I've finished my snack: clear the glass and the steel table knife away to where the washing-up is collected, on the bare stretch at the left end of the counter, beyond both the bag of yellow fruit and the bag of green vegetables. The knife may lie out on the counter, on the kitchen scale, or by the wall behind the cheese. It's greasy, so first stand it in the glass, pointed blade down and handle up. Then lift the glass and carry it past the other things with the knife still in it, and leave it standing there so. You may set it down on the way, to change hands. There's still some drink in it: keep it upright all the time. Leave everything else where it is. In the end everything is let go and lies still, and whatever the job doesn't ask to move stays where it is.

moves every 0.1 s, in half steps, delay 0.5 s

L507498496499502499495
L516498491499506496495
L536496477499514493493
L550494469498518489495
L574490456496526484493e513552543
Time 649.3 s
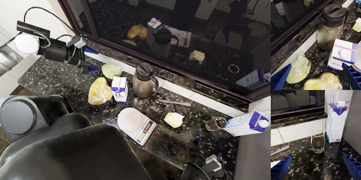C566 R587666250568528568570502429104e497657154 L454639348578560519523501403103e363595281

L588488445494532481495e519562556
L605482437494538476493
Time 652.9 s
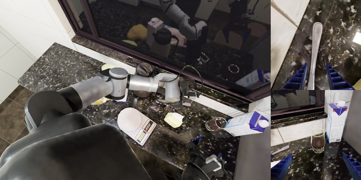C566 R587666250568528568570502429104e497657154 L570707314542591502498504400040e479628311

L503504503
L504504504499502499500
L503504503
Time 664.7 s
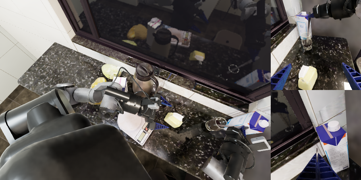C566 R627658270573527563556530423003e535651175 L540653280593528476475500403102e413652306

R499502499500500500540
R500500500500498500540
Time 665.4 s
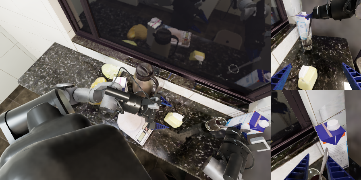C566 R626659270572527564557530423040e535651175 L540653280593528476475500403102e413652306

hold
R493500496500500500516
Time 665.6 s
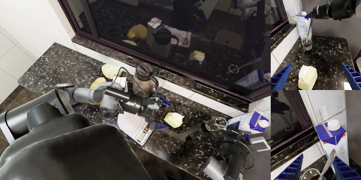C566 R627659270572527564557529423062e535651175 L540653280593528476475500403102e413652306

R489500491500500500516
R478502480500500500519
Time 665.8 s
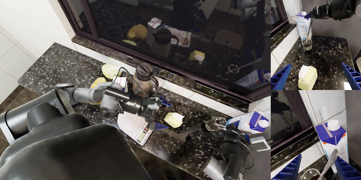C566 R627659270572527564557529423065e535651175 L540653280593528476475500403102e413652306

R470502471500500500511
R465520472494498497510
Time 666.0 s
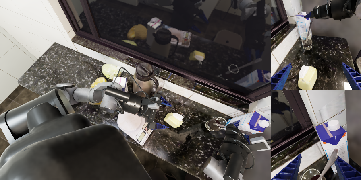C566 R627659270572527564557529423065e535651175 L540653280593528476475500403102e413652306

R464536479492496494505
R463564496486492491506
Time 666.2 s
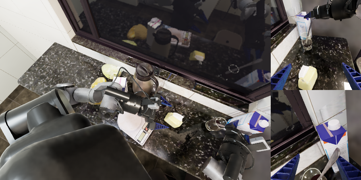C566 R626659269572527564557529423076e534651174 L540653280593528476475500403102e413652306

R466582510482488490500
R470598517478488491506
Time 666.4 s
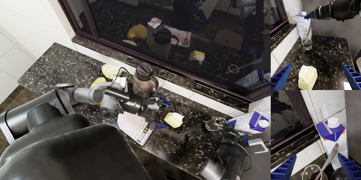C566 R623659267572527564557530424088e532652172 L540653280593528476475500403102e413652306

R474602519478488491505
R475590518480488491500
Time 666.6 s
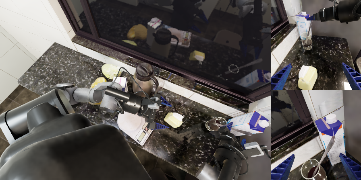C566 R619661264572527564558527423094e529653169 L540653280593528476475500403102e413652306

R480580514482490492500
R486556511487494495500
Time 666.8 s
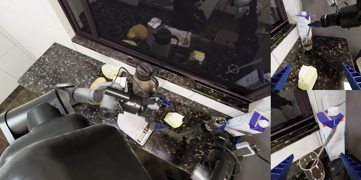C566 R616668265571528565562520424098e526655167 L540653280593528476475500403102e413652306

R490534507493496498500
R496512504
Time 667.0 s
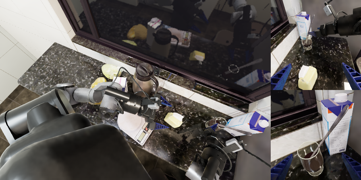C566 R613678267569530566566512426102e525656168 L540653280593528476475500403102e413652306

R499504501
hold
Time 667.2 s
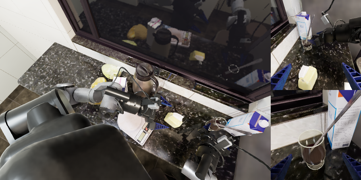C566 R611686268567532567569505428103e523656169 L540653280593528476475500403102e413652306

hold
R508504509
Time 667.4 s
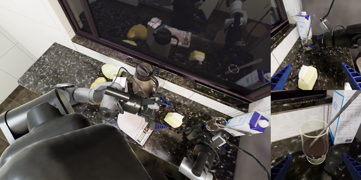C566 R609692269566534567571501429103e523657170 L540653280593528476475500403102e413652306

R515506516
R526512531499500499500
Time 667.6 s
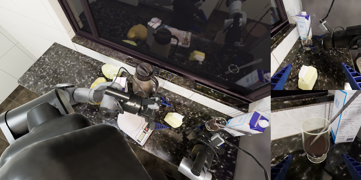C566 R609693269566535567571501430103e523657170 L540653280593528476475500403102e413652306

R536518541
R540520542
R540522539
